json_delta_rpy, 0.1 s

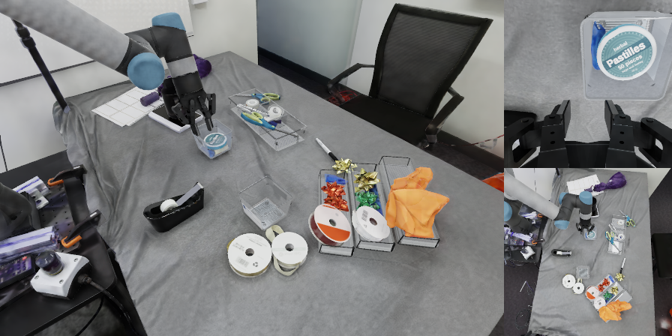R 552 -47 125, -1 -37 -93, 100 6 -3, 35. Camera 286 -715 599, 40 62 -68, 82 -57 -4

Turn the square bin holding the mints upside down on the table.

{"arm": {"position": {"x": -0.1, "y": 1.0, "z": 0.4}, "rotation": {"roll": -0.4, "pitch": -0.1, "yaw": 0.1}, "grip": 0.42}}
